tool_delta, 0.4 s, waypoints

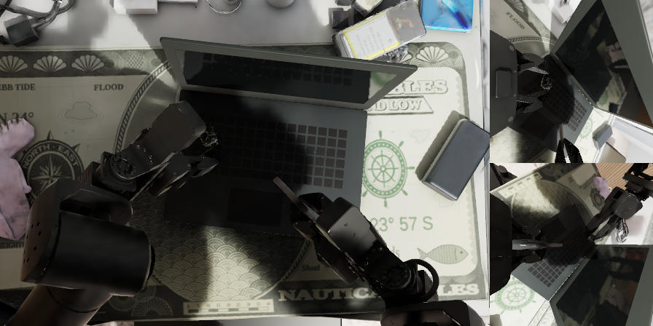R 100 761 -11, -40 81 42, 72 0 69, 10. L -54 766 102, 45 81 37, 63 1 -78, 44. Camera 848, 1 100 7, 100 -1 0

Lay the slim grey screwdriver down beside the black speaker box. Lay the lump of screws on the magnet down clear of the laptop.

R399595442496501505490 L439381473484500521456
